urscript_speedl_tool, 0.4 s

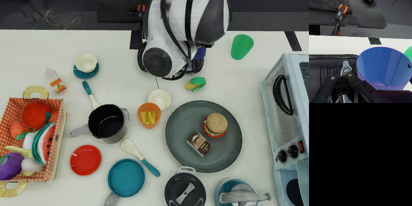R 142 598 549, 40 57 72, 91 -34 -24, 76. Camera 749, 0 89 45, 100 0 0

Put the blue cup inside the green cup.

speedl(in_tool([0.038, 0.082, 0.041, 0.12, 0.39, 0.42]), a=5)
rq_move(152)
